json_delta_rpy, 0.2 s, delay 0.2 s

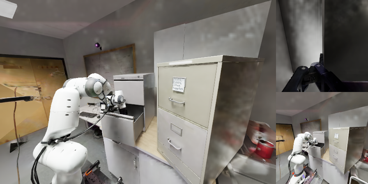R 595 156 191, 4 -11 -99, 99 14 3, 67. Camera -86 -498 730, 81 54 -23, 54 -84 -5

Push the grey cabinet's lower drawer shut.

{"arm": {"position": {"x": -1.7, "y": 4.8, "z": 36.8}, "rotation": {"roll": -0.2, "pitch": -0.2, "yaw": 0.0}, "grip": 1.00}}
